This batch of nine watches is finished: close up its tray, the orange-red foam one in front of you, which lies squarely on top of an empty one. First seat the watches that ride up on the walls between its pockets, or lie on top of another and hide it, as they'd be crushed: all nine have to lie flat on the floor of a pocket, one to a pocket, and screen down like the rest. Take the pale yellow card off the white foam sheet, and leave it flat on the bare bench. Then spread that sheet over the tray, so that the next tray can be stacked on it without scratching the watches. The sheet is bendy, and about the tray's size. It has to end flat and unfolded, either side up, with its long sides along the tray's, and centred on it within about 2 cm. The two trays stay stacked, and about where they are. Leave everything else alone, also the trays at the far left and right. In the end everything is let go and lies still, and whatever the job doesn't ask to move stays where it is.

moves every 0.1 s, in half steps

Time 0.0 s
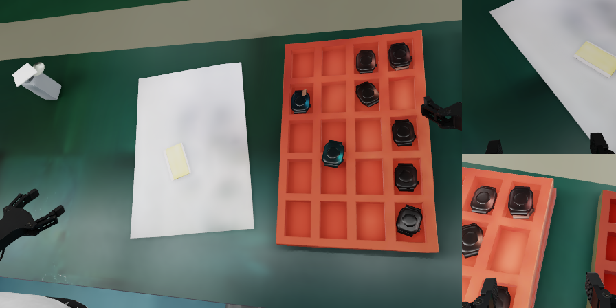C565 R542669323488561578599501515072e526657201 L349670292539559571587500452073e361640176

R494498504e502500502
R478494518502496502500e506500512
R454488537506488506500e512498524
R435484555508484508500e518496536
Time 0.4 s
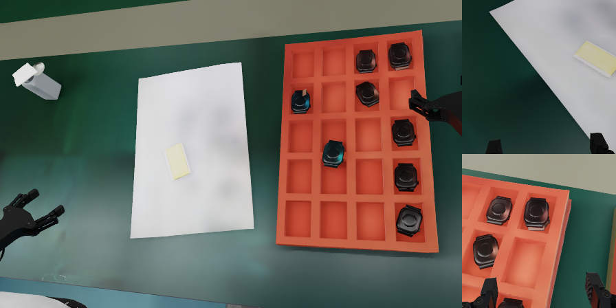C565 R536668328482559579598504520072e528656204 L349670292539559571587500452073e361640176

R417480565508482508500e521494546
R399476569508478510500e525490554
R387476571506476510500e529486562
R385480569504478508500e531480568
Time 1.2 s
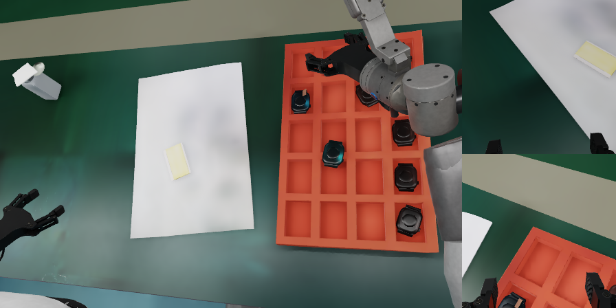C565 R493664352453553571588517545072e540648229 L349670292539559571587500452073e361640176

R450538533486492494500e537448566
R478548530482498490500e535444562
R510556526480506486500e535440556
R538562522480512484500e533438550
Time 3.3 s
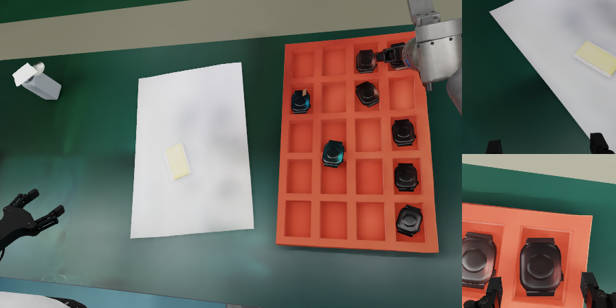C565 R530692360496585552600500507059e556616250 L349670292539559571587500452073e361640176

R498510510500502500486
R498510510
R498510510500502500500
R498510510500504500500
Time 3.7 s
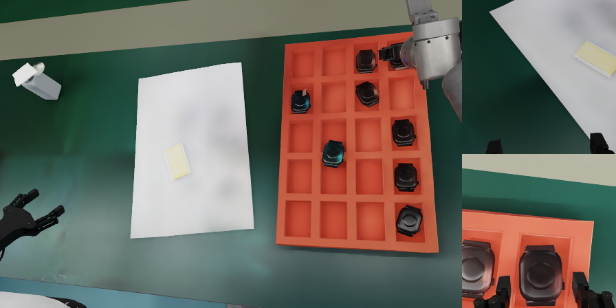C565 R530694362497585552600500506051e554617252 L349670292539559571587500452073e361640176

R498510510
R496510510500502500500
R498510510
R498512506
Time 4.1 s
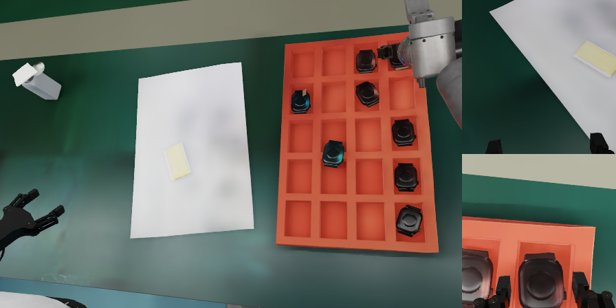C565 R530696363498585553600500504051e552618253 L349670292539559571587500452073e361640176

R498514504
R498516500
R496512498
R498508498
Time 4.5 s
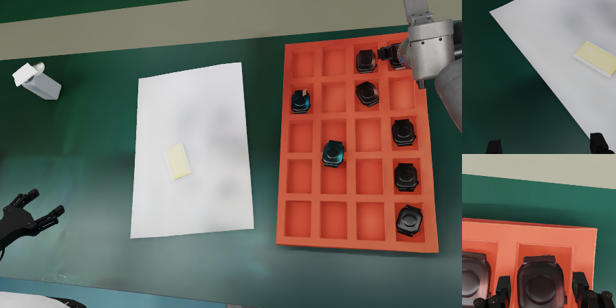C565 R530697364498585553600500504051e552618254 L349670292539559571587500452073e361640176

R498504500
R498504500
R496504500
R496502500
hold
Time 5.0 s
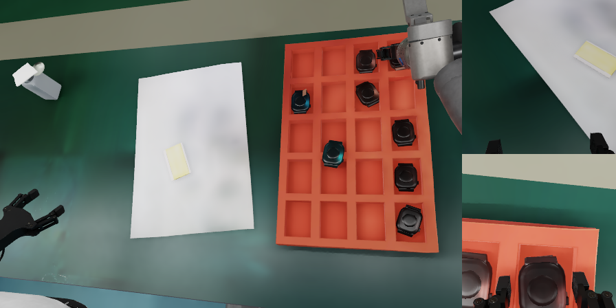C565 R530697364498585553600500504051e551619254 L349670292539559571587500452073e361640176

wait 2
R500506498
R500512498
R500508500
R500504500
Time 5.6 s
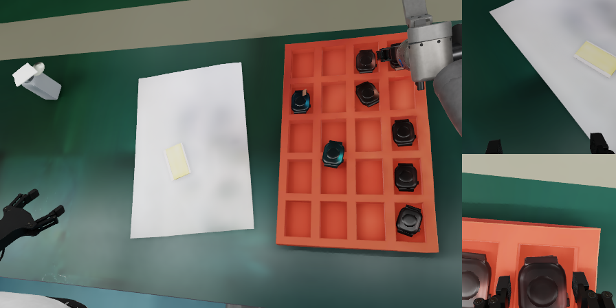C565 R530699364498585553600500504051e551619254 L349670292539559571587500452073e361640176

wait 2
R500504498
R500504498
R500504498
R500504498
R500506498
R500506500
hold
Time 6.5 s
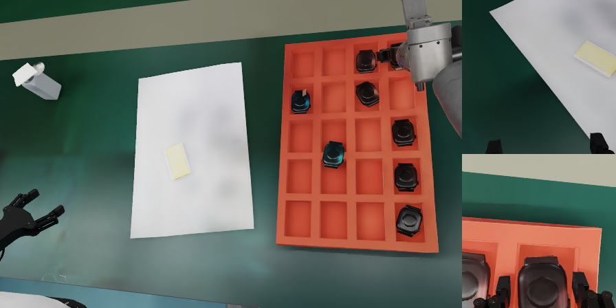C565 R530699364498585553600500504051e551619254 L349670292539559571587500452073e361640176

hold
hold
hold
R500500498500502500474
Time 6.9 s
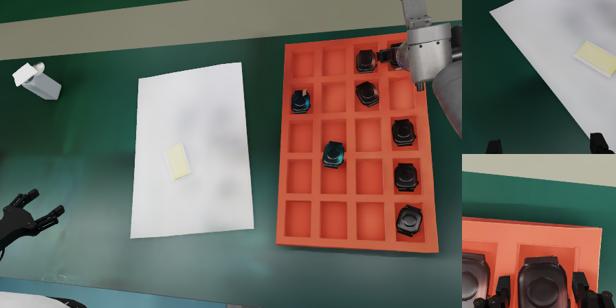C565 R530700364498585553600500504047e551619254 L349670292539559571587500452073e361640176

R500500498500502500474
R502498500500502500483
R504498500500500500485
R502476488500500500485
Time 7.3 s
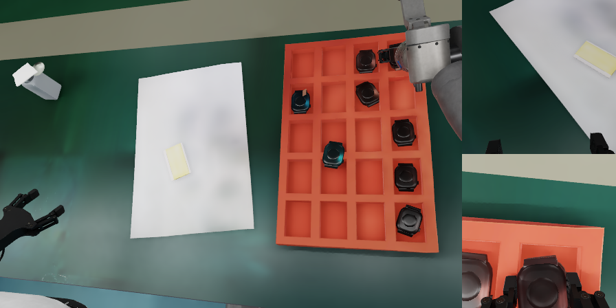C565 R529699363498585552600500504040e551619254 L349670292539559571587500452073e361640176

R502452476500500500485
R498460486
R496480500
R496494502
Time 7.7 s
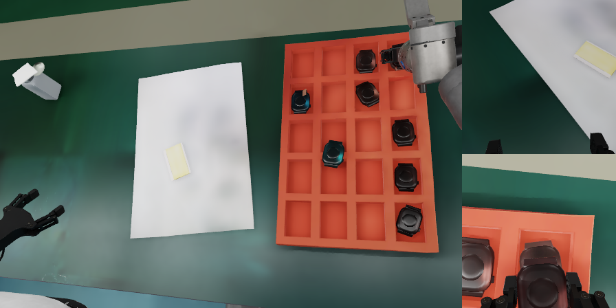C565 R530694360498585552600500504040e554618251 L349670292539559571587500452073e361640176

R498494502
R498492504
R498494502
R498496502
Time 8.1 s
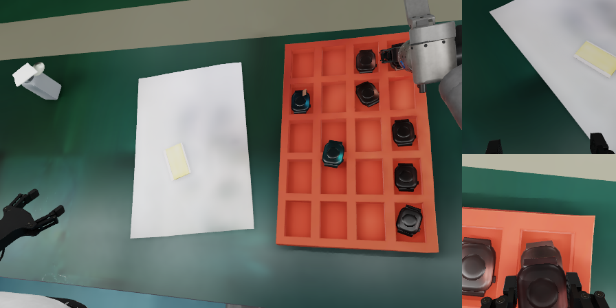C565 R530694360498585552600500504040e555618250 L349670292539559571587500452073e361640176

hold
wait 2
R500502492500502500490e504502494
R498510468502508500490e514508474
R497520438502512500490e527514452
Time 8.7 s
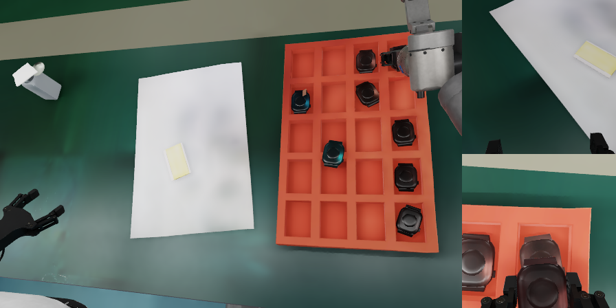C565 R530694357500584554600500499040e556618247 L349670292539559571587500452073e361640176

R493526414498512500490e533512440
R493522412498512500490e531508444
R495516436498508500490e521504460
R496510468e508502482
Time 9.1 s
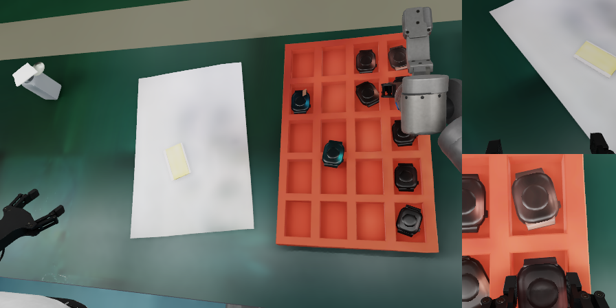C565 R529698343504585553600500492040e561620238 L349670292539559571587500452073e361640176

R498502492
hold
hold
hold
R500502498500500500533
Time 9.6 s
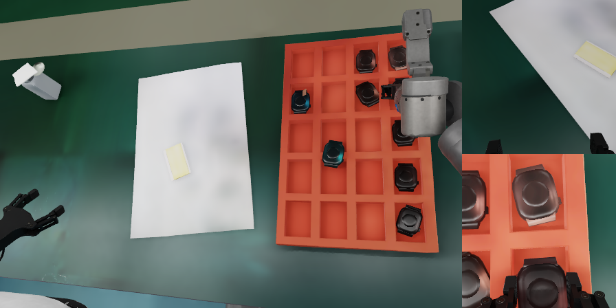C565 R529698343504585553600500492044e562620238 L349670292539559571587500452073e361640176

R500502498500500500533
R500472490500500500525
R498444484500500500507
R500456492
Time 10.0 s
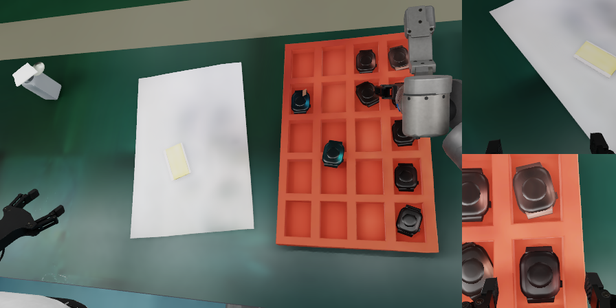C565 R529692340505585552600500492071e563618236 L349670292539559571587500452073e361640176

R498482500
hold
hold
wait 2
R484498502500500502500e498498506
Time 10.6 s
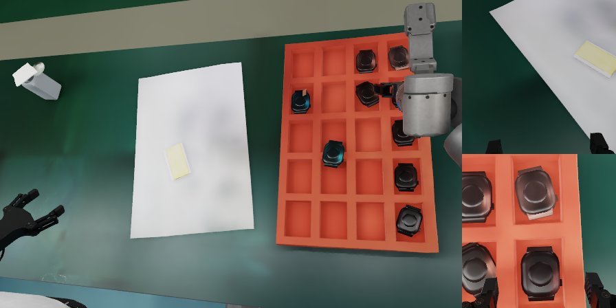C565 R528691340504585553600500492071e564617237 L349670292539559571587500452073e361640176

R442492501500500508500e494492522
R388486495500502514500e487484540
R356484476496502516500e481476554
R355490448490502512500e477464562
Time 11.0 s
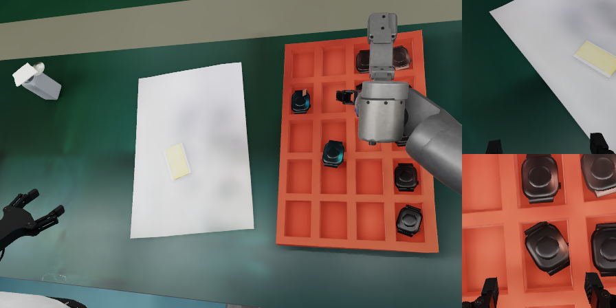C565 R507689336498587549599510487071e561613244 L349670292539559571587500452073e361640176

R379498422482506506500e477454564
R415508403476508498500e475448560
R455512399476510490500e477448552
R485512410478510486500e479456540
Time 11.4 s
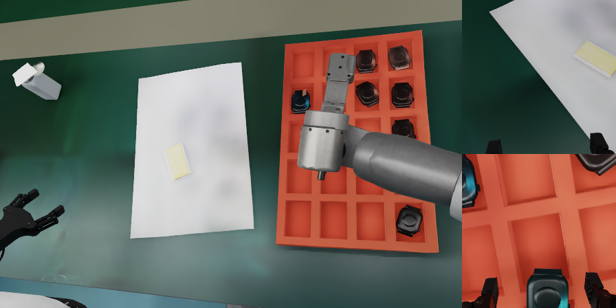C565 R493692316503594533597504477071e557604254 L349670292539559571587500452073e361640176

R499506442486504488500e486470524
R500500480496500494500e494486510
hold
hold
